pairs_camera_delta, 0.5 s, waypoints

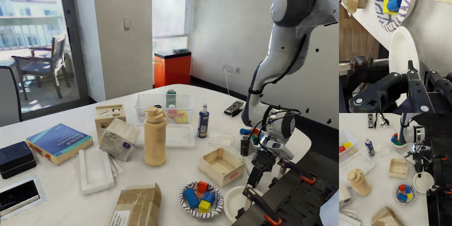R 268 279 759, -58 73 -36, 24 58 78, 11. Camera 639, 2 -88 -47

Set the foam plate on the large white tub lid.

position x=+18 y=-8 z=+11 rotation rx=-1.7 ry=-3.1 rz=-0.2 grip=-1
